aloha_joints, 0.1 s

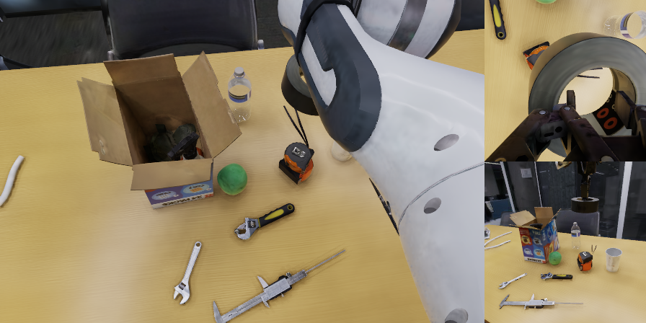R joints 48 23 -54 -92 28 116 62, 693 54 364, 20 13 -97, 94 25 23, 47. Camera 259 229 866, 46 -3 -89, -7 -100 0
[0.838, 0.399, -0.947, -1.604, 0.483, 2.019, 1.086, 0.53]

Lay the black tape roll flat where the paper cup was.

[0.775, 0.353, -0.920, -1.685, 0.488, 2.036, 0.828, 0.71]
